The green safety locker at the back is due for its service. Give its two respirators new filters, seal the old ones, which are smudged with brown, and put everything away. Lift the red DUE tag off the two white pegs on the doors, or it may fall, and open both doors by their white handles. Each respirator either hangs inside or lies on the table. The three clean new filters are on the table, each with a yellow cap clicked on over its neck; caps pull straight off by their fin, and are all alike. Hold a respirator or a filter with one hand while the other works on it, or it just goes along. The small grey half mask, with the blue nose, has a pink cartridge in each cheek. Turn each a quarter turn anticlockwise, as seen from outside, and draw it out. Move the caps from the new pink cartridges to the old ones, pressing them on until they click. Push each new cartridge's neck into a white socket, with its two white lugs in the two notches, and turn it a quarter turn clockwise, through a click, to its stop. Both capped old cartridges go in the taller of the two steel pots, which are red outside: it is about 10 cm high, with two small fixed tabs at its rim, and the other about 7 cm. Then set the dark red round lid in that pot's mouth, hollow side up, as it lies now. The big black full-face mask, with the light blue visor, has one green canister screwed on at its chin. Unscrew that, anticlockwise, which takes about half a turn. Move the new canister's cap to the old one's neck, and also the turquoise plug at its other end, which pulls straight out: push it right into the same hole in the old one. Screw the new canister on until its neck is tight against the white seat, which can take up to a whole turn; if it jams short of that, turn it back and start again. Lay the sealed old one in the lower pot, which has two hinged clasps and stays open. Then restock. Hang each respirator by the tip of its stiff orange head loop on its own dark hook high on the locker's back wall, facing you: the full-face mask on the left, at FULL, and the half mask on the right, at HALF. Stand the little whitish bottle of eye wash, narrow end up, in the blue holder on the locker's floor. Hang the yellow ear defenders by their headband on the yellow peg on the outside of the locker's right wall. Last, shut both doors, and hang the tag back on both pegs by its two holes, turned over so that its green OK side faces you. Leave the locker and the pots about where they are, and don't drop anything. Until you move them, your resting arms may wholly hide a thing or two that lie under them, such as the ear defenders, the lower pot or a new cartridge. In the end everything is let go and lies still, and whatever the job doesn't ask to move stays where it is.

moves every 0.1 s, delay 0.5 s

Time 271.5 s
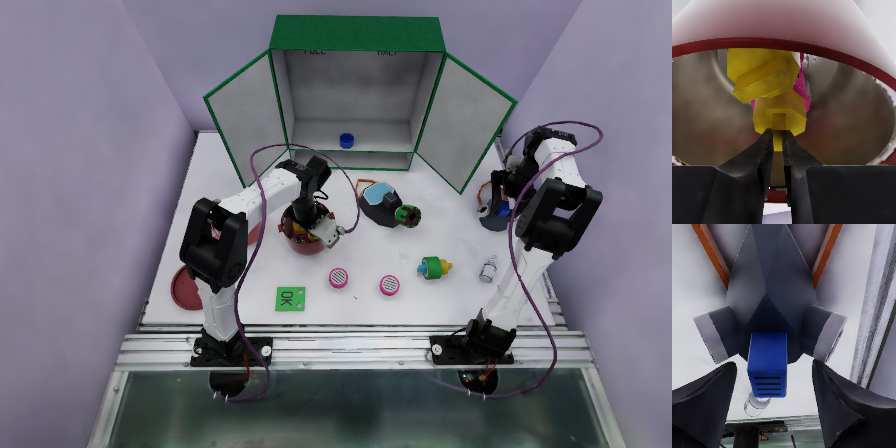C561 R626701373499600500598501482061 L476703362502600500437501423009

hold
L500497502
L501497502
L501497503
L501497503
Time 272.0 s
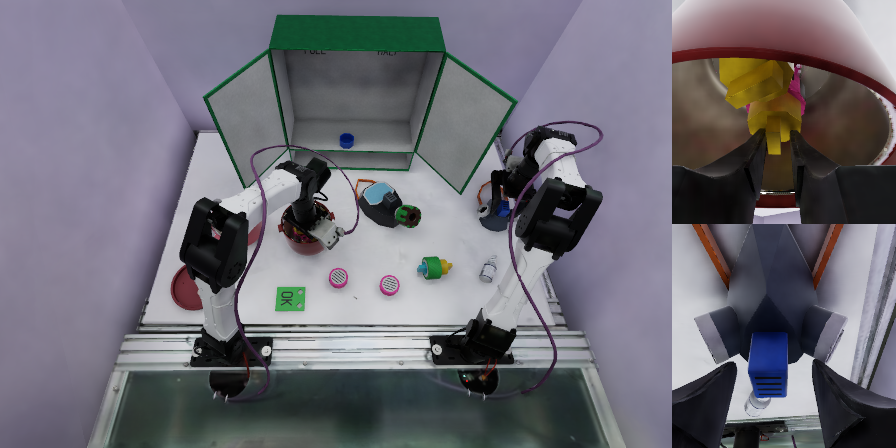C561 R626701373499600500598501482061 L475704361501600499437500422020

L501497503
L501493503
L502489502
L501479501
L500472498
L499464497
L498460494
L496458492
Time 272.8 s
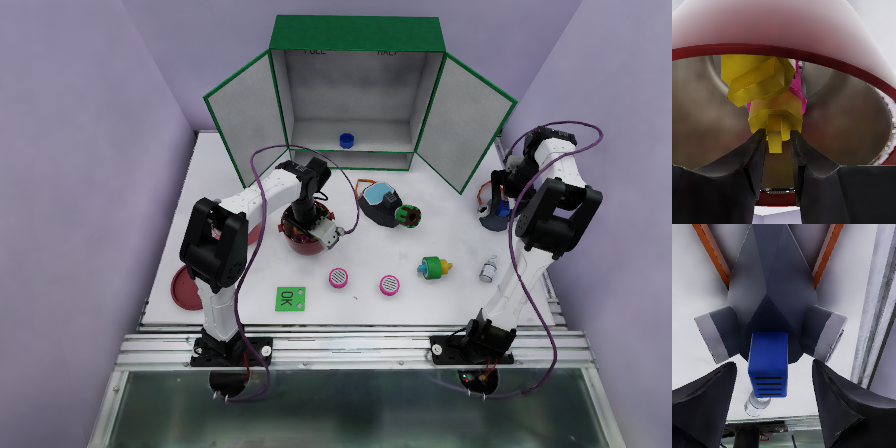C561 R626701373499600500598501482061 L475703362501600499437500422021

L495458490498500501500
L498461485497499501500
L501463482497498501500
L510472471497493500511
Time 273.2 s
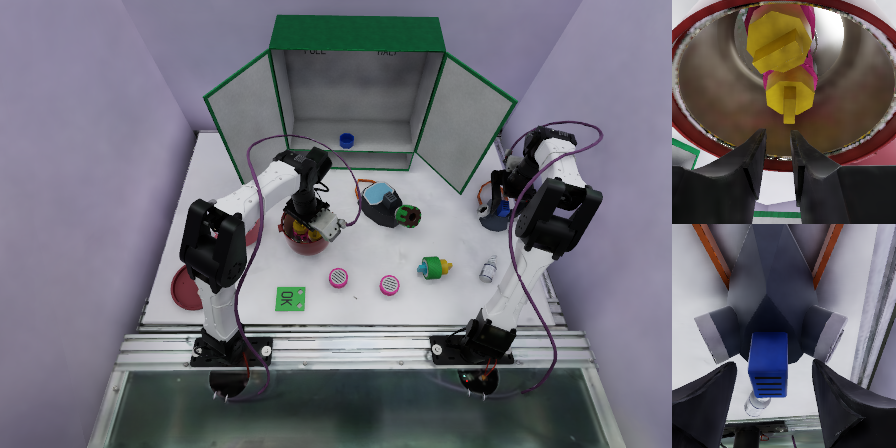C561 R626701373499600500598501482061 L477695364503600502437503422021

L518481461497490500511
L515491464496490500508
L516494463498488500514
L515498462499485499513
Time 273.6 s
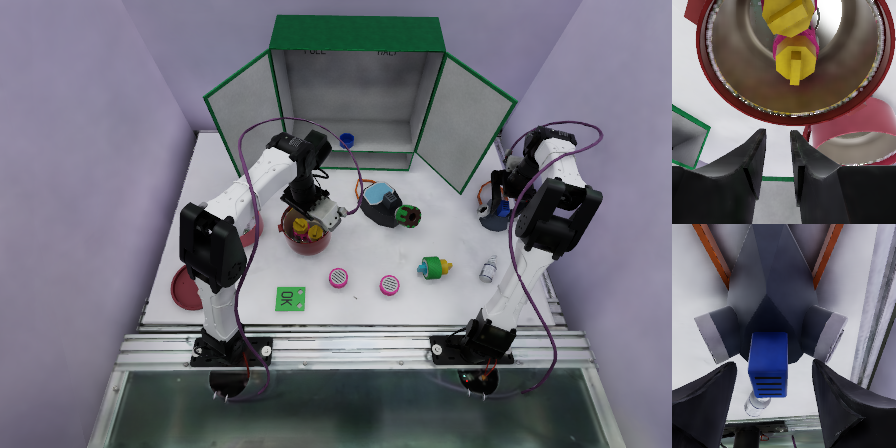C561 R626701373499600500598501482061 L477682365503600503438504422021

L518501458499483498510
L524504457500483498514
L526507461502482497513
L526510464503481496509
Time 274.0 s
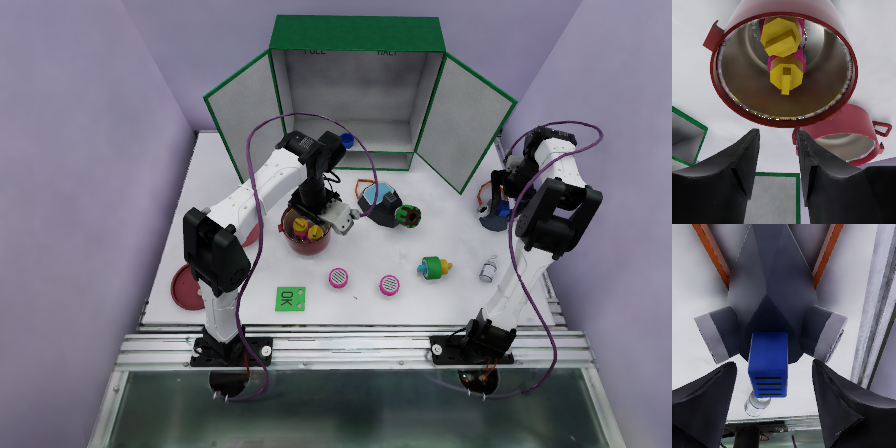C561 R626701373499600500598501482061 L484678357503600501442502419033

L525513466503481496514
L526514468503481495513
L527515469503481495510
L524518473503483495511
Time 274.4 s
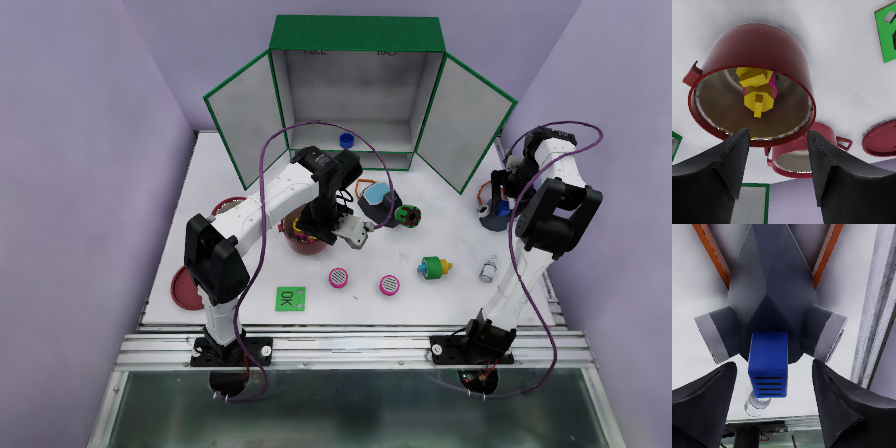C561 R626701373499600500598501482061 L489680345500600498452498412053

L521518477503485496510
L517518483503487496507
L513513489502490497500
L510514493502493498500
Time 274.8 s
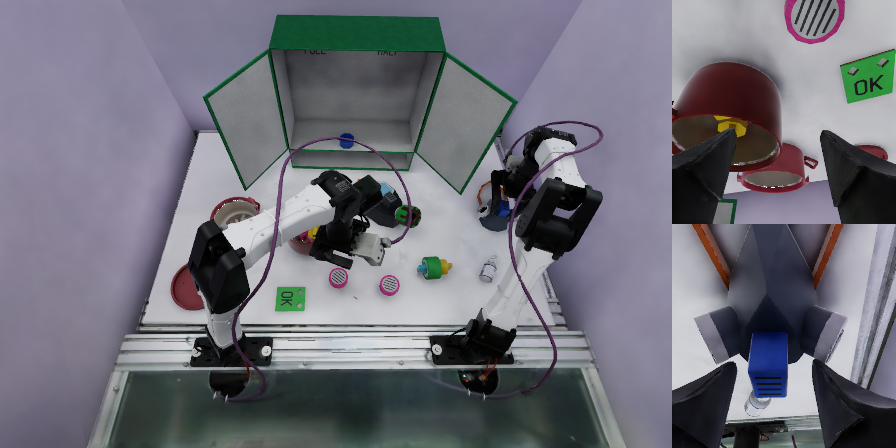C561 R626701373499600500598501482061 L497686333500600498466498406070

L507515495501495499500
L504517495500497500500
L503518496
L503516496500498501500
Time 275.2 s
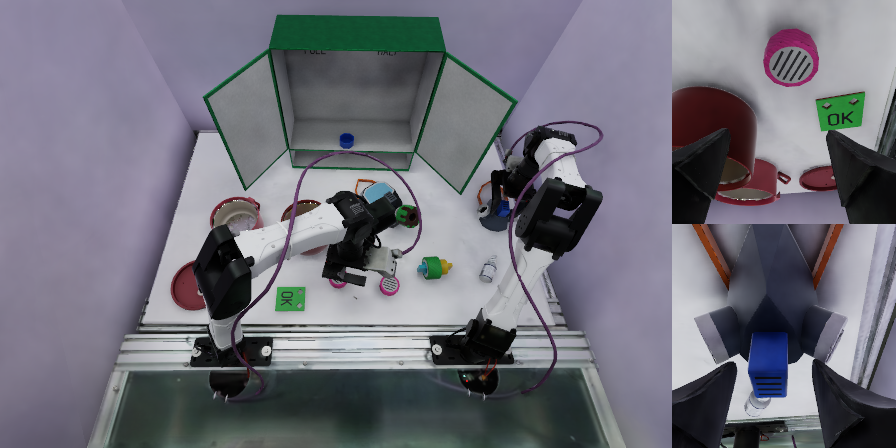C561 R626701373499600500598501482061 L502691326501600499477499403080

L504513497
R500500502499500500500 L503513497
R499500504497500500500 L502514498499500501500
R500500505497500500500 L500514498
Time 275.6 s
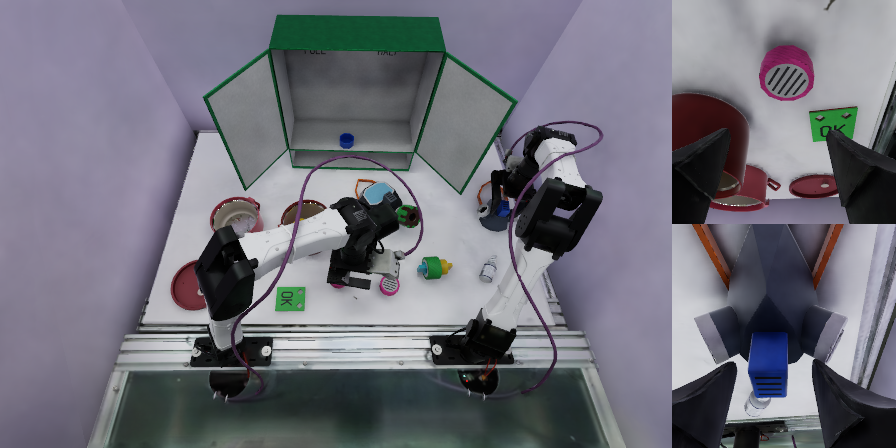C561 R626701373499600500598501482061 L504694325502600500482500402080

R500503502496500500500 L500512498
R498506497495500501500 L500509498
R497506495495500501500 L500506498
R497505497496500500500 L501505499
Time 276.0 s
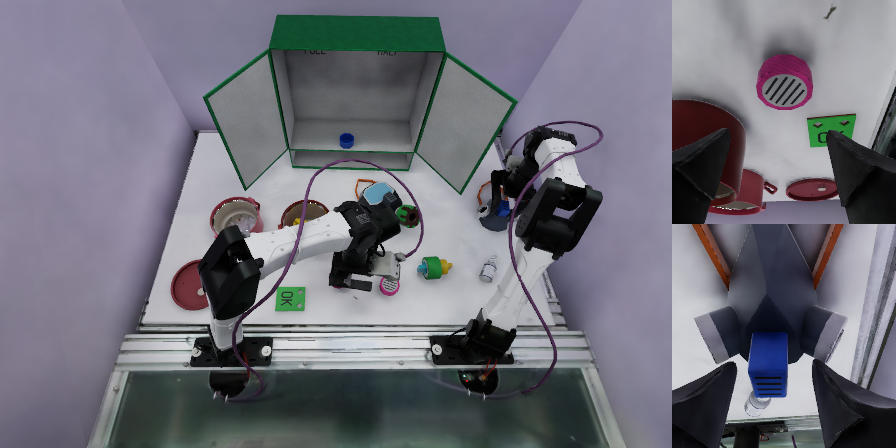C561 R626701373499600501598501482061 L504696324501600500484500401080

R498505498497500500500 L500506498
R498505499 L500505498
R499503499 L500504499
L502501499
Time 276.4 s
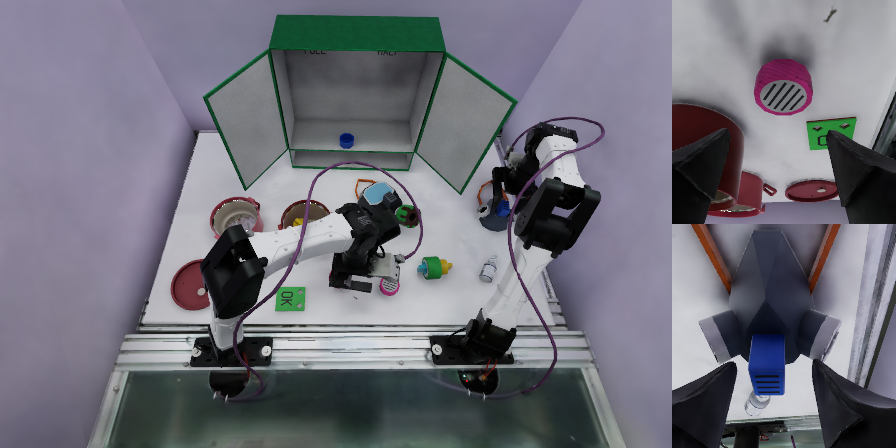C561 R627700375499600501598501482061 L504698324500600499484499401080

L502500499
hold
hold
hold
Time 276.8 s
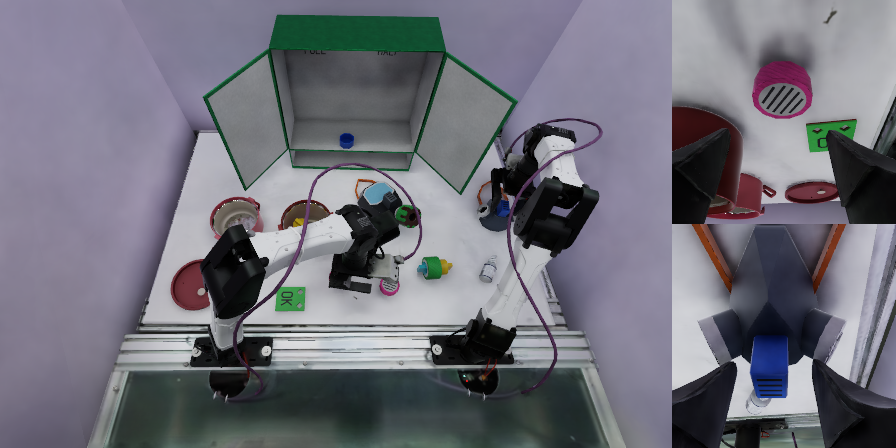C561 R626701374498600499598502482061 L504700324500600499484499401080

R500500501500500500460
R500501501500500500460
R500500501500500500460
R500500500500500500477
R500500500500500500477
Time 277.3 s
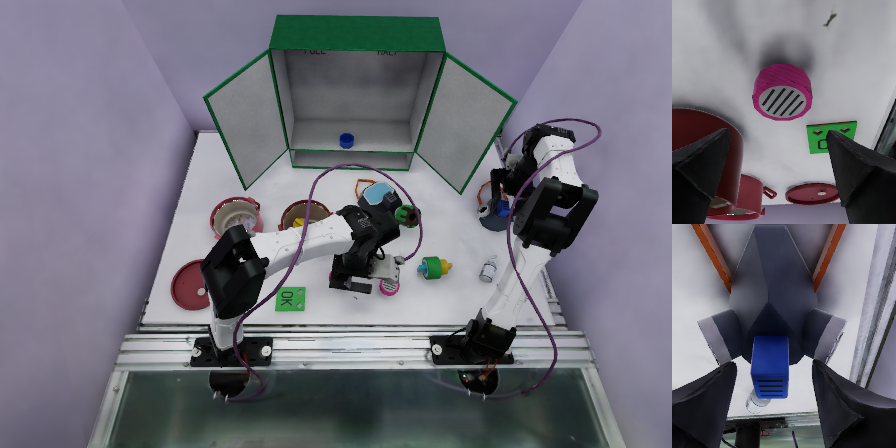C561 R626701374498600498598501482061 L504700324500600499483499401080

R500500500500500500477
L500505499
L500510499
L500517499
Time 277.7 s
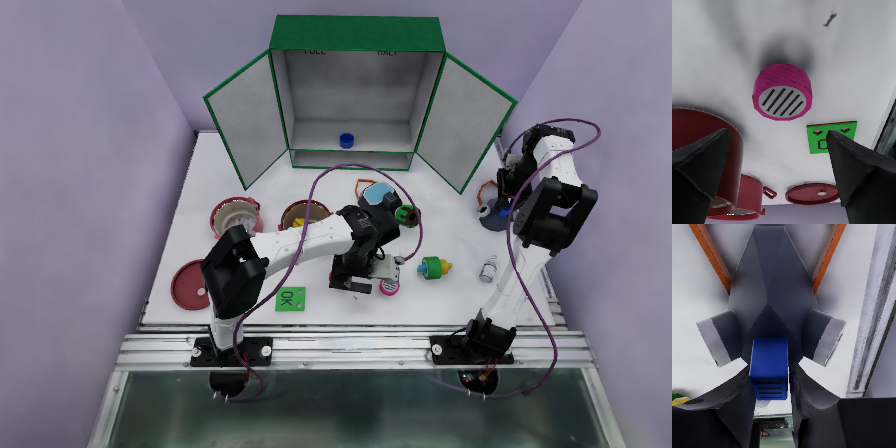C561 R626701374499600498598501482024 L504700324500600499483499401080

L500521499
L501521500500499500500
L503515501
L504512502
L503510502
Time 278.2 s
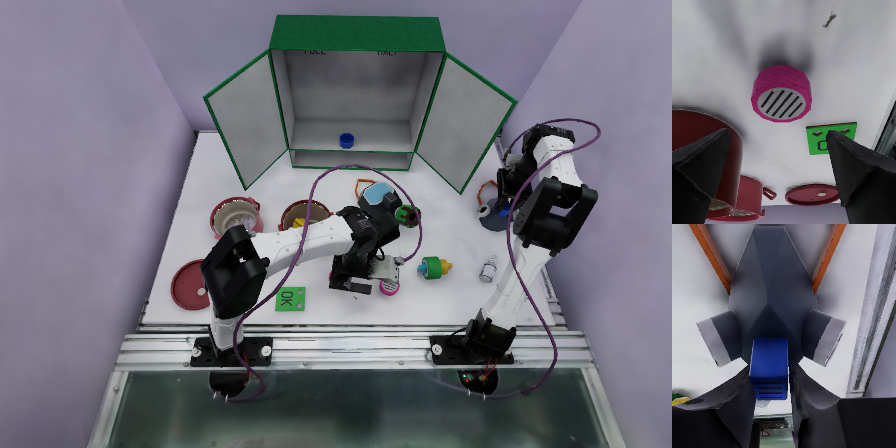C561 R626701374499600498598501482024 L504701323500600499483499401080

L502511501
L501511501
L501510501
L501509501
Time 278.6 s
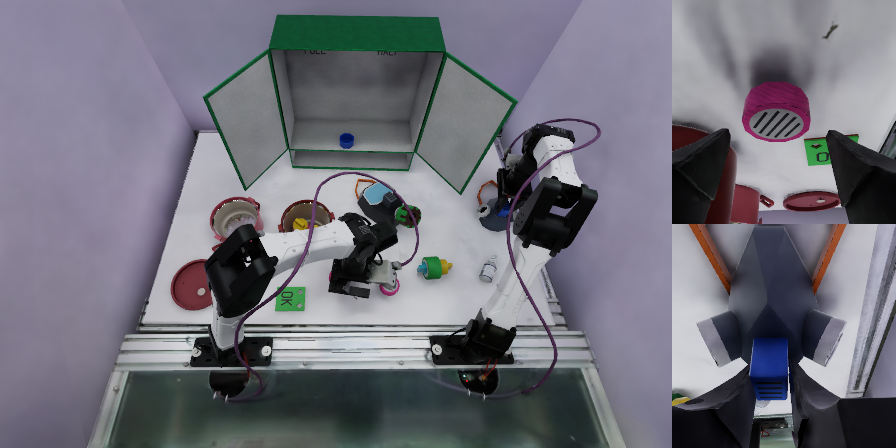C561 R626701374499600498598501482024 L504707323498600498484498401080

L501508501
L501505501
L501504501
L500502501
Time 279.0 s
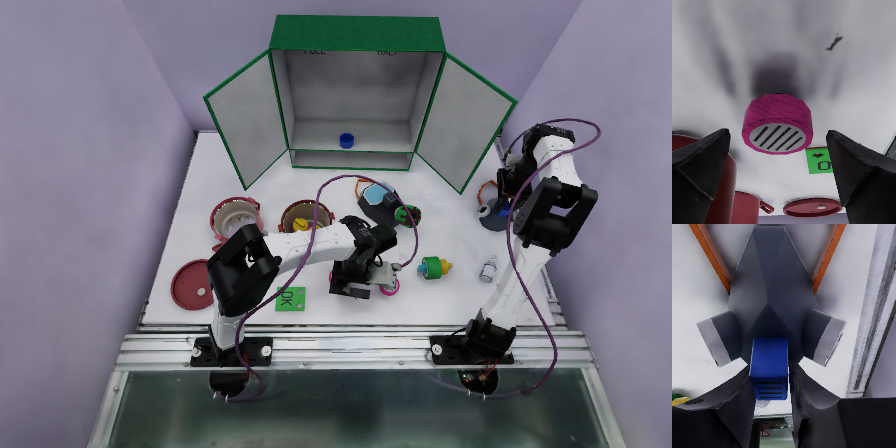C561 R626701374499600498598501482024 L504710323499600498484498401080

hold
hold
hold
hold
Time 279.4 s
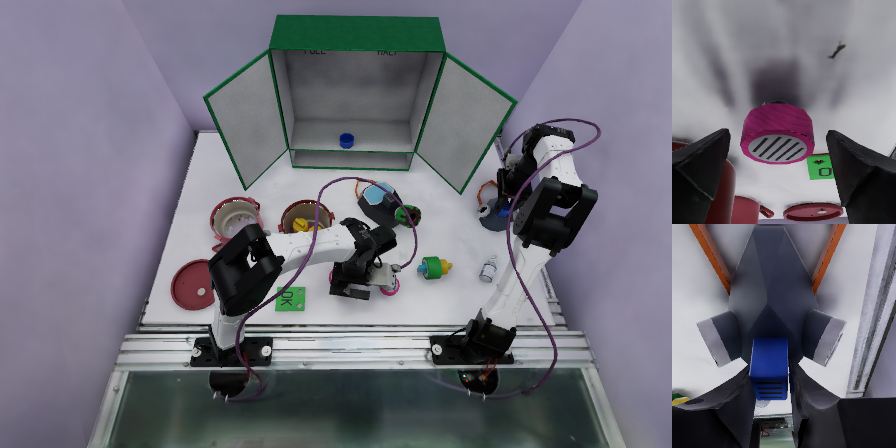C561 R626701374499600498598501482024 L504711323499600499484498401080

hold
hold
hold
L500500501500500500460
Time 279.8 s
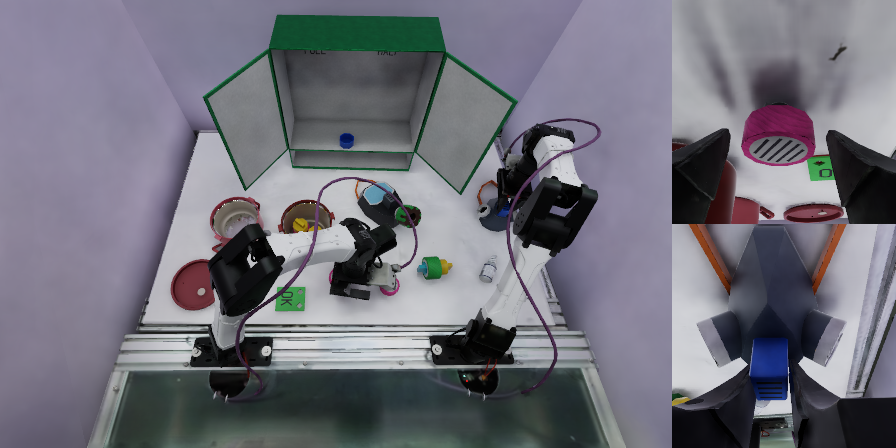C561 R626701374499600498598501482024 L504712323500600499484499401080

L500500501500500500460
L500500501500500500460
L500500500500500500460
L500500500500500500460
L500500500500500500460
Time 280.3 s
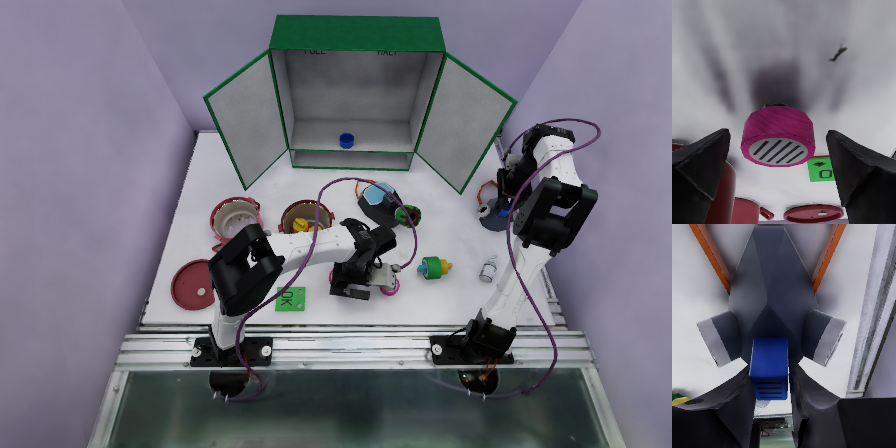C561 R626701374499600498598501482024 L504712323500600499484499401080

hold
hold
hold
hold
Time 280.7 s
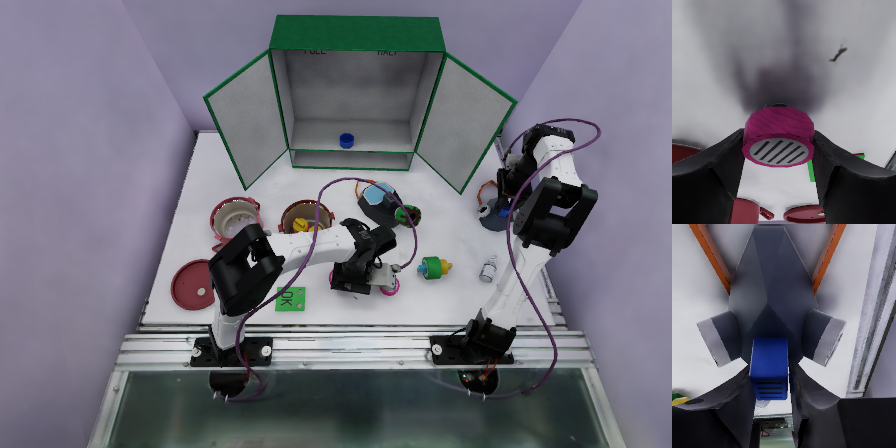C561 R626701374499600498598501482024 L504712323500600499484499401051

R500494500501500500490 L500494500
R501488499 L500488500
R501475499503500500490 L499475501499498499490
R501462499505501499490 L499462502498495498490
R499451492506500499490 L499449503496488495490
R496444485506499499490 L497442503495481493490
R490441471505496499490 L492438502492473490490
R486435463505493498490 L491435501490468488490
R482437454504491497490 L491435498488465487490
R479445446502489498490 L492436497487464487490
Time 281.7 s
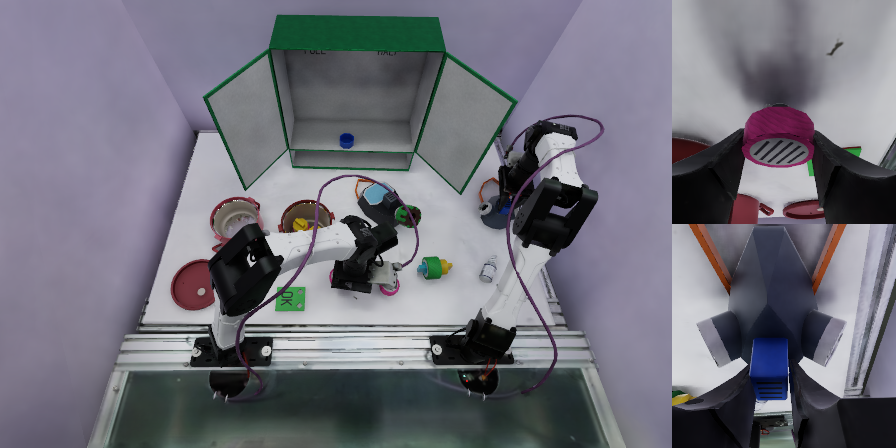C561 R626698375499600499598501482024 L505708323500600497485497401051

R476456443500488498490 L493438495486464486490
R475464443499487498490 L494437494486463486490
R475468444500486497490 L494436493486463485490
R474471445501485497490 L495435493487463485490
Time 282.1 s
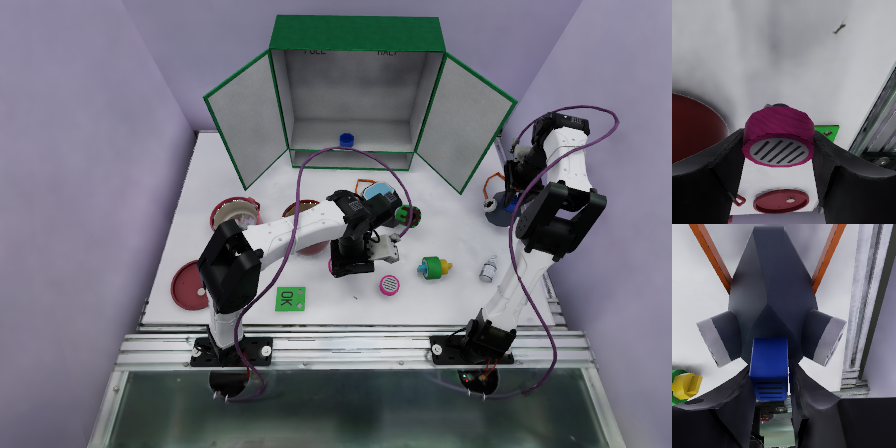C561 R624687370500600502599500483024 L504694327510599492510491401051

R473474444502484497490 L496436493487464485490
R473477444502483497490 L497438493487465485490
R472482444503481496490 L501449493489470486490
R472486444503479496490 L503460492491475488490
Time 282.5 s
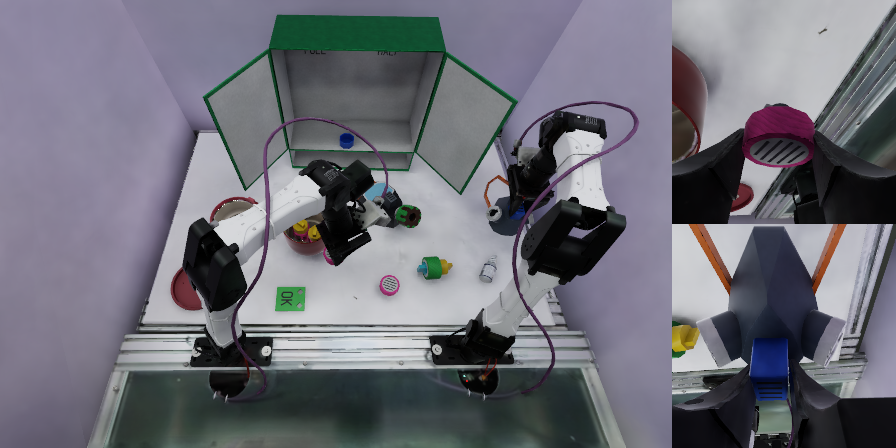C561 R618676357501600502600499490024 L503682329522597487539479410051

R471491447504476495490 L507473490494484491490
R472494450505474495490 L509481490496491493490
R475498458506473495490 L507485493499496494490
R477500465506472495490 L505487495501498494490
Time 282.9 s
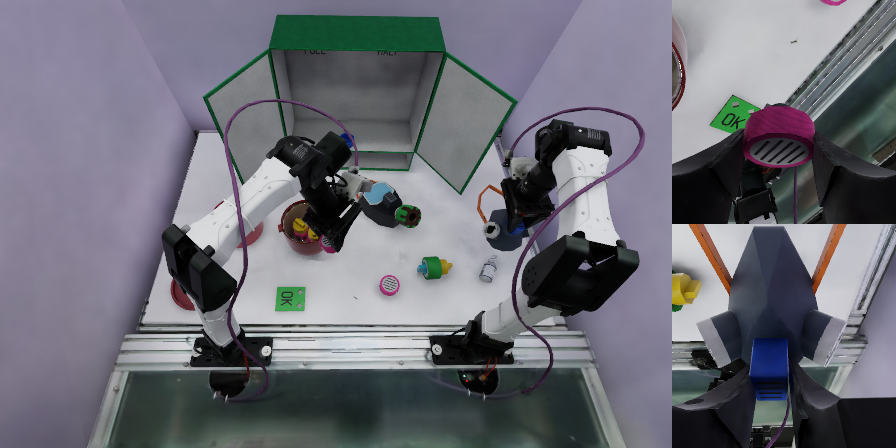C561 R609668342502600503600497503024 L501667331538592488564465432051

R480502475506472495490 L503487497502499495490
R482503483507471494490 L503488497502500495490
R483504492507472494490 L503487497503500495490
R484503498508472494490 L503487497503500495490
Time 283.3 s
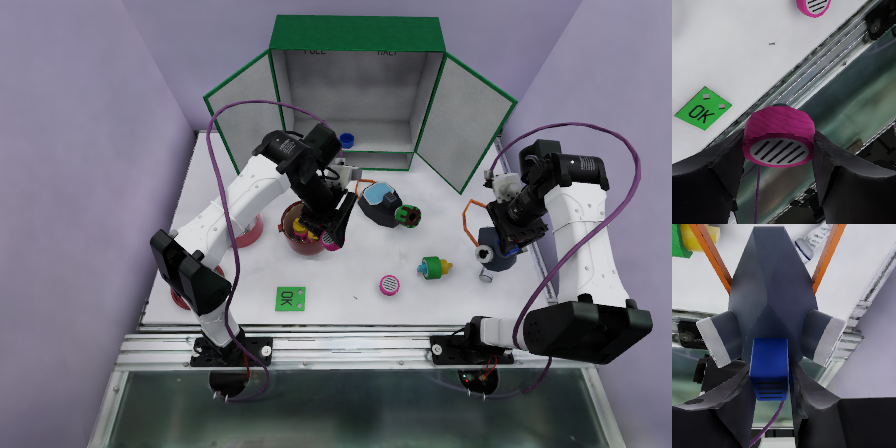C561 R597664324505599510596493527024 L502661330545588489575456451051

R483501506509472494490 L502488498503500495490
R482501511510472494490 L502490498502500496490
R479500517511473493490 L502495499
R477499520512473493490
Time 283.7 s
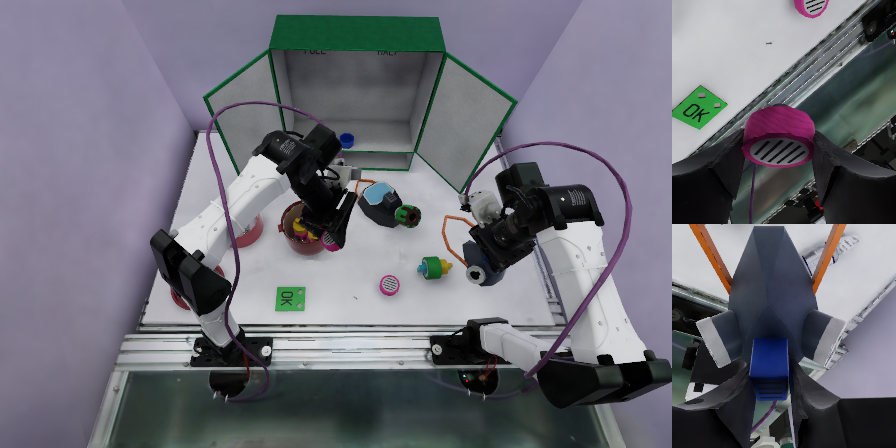C561 R589664315504598517584488553024 L502661329546588489575455452051

R473498523513473493490 L501502502
R470498525513473493490 L501502501
R466499526513474492490 L501502501
R463499526514474492490 L500502501
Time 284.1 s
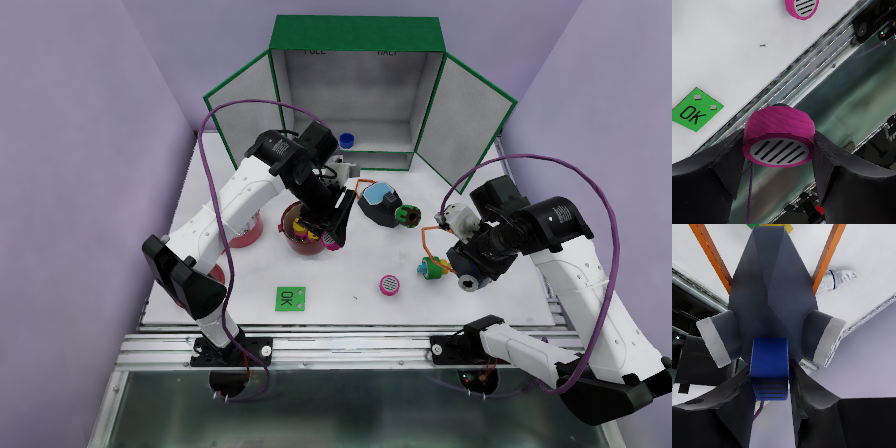C561 R582664314502597522564482575024 L503657329550586491574453452051

R459498526515475492490 L500502501
R457497525516475492490 L500502501
R454498523516475492490 L500502501
R452497522517475492490 L500502501
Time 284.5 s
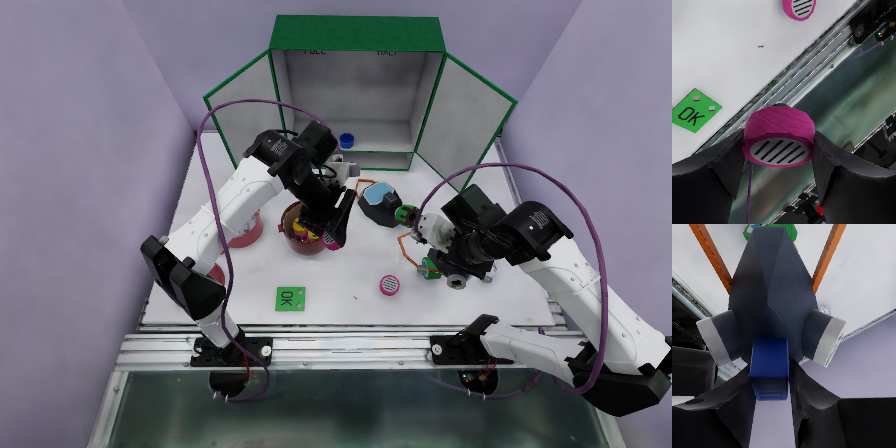C561 R574664316500596529542474587024 L503657329550586491573452452051

R449497519518475492490
R448496516519476492490 L500502501
R446497513520476492490
R446497511520477492490
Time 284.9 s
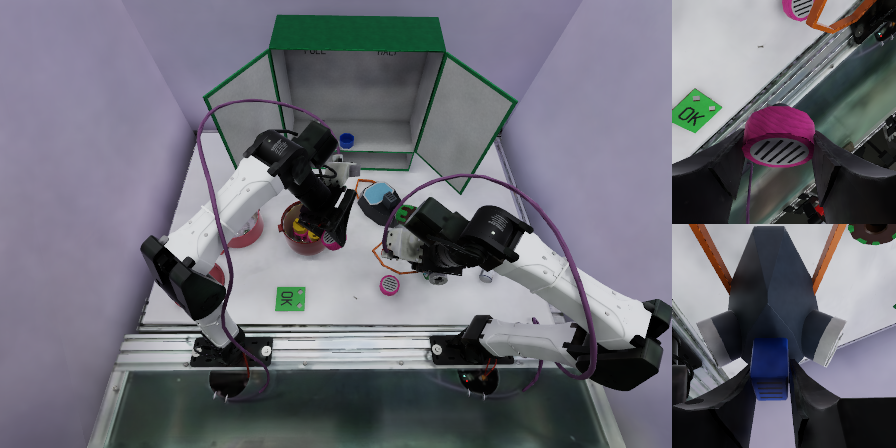C561 R560665320499594535509465593024 L503657329550586491573452452051

R446497508521477493490
R447497505522478493490
R449495502522478494490
R452495500522480494490
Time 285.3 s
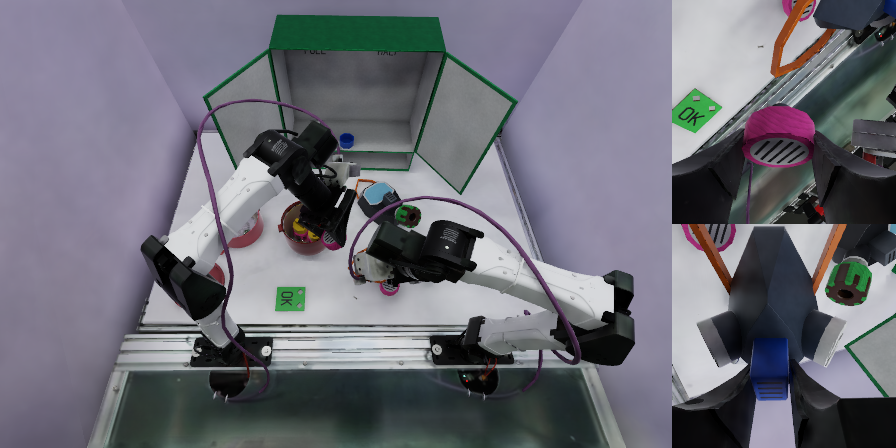C561 R545669321499591542480459589024 L503657329550586491573452452051

R461492503520484496490
R469489506518488498490
R481484510515493501490
R488480512513496503490
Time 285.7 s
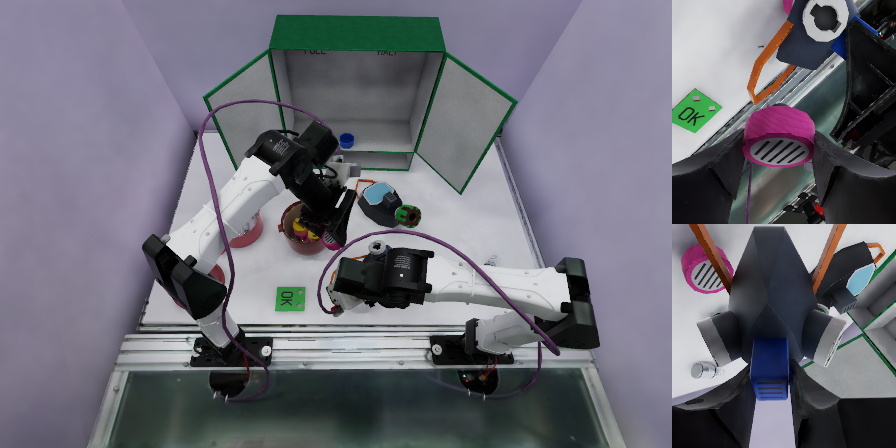C561 R529674318497586551453454575024 L503658329550586491573452452051

R493479512511498504490
R494480512510499504490
R495481511510499504490
R495481511510499504490
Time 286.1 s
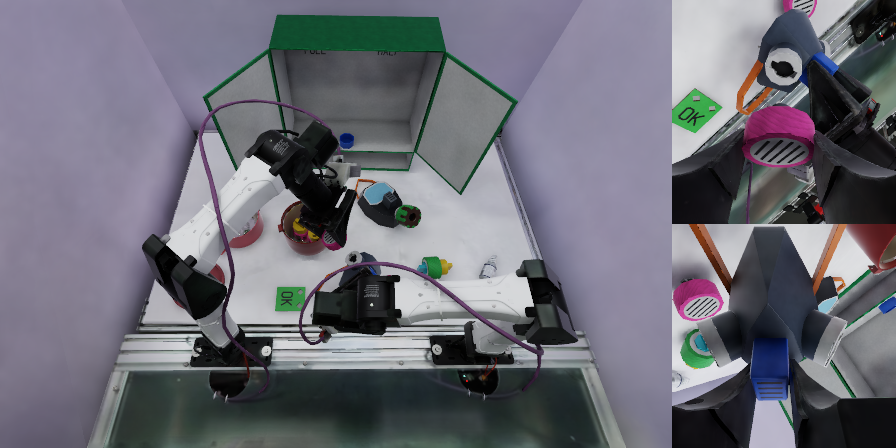C561 R519678314495581558437452562024 L503658329550586491573452452051

R496482510509499504490
R497484508507500503490
R499487505505500503490
R500490503503501502490
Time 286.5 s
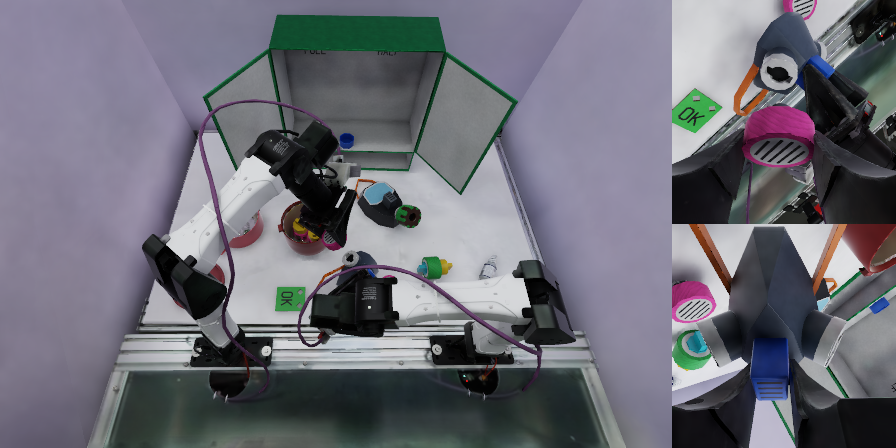C561 R518678315494580560436451559024 L503658329550586491573452452051

R502495501
hold
R502502499
R502503499
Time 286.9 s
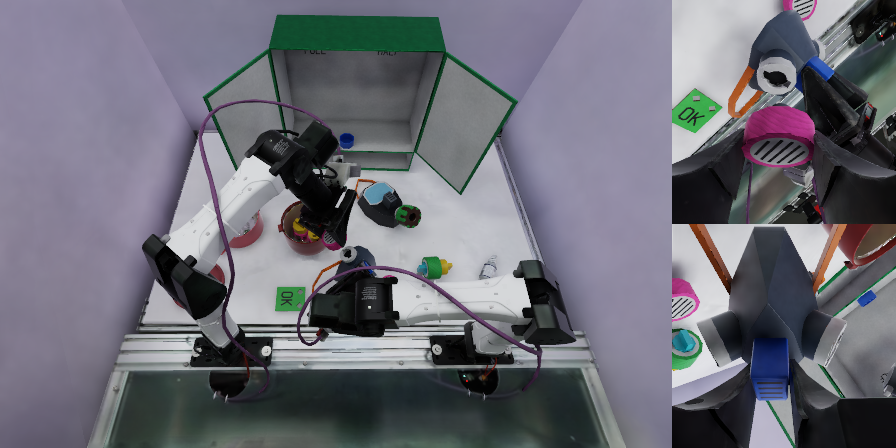C561 R516675317492576564436446555024 L503658329550586491573452452051

R502503499
R502503499
R502503499
R501503499
